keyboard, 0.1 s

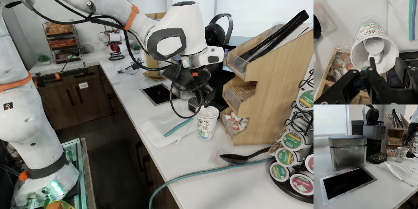R 151 322 557, 23 96 12, -44 -1 90, 37. Camera 482, -4 49 87, 100 8 0

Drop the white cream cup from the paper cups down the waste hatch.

> x1
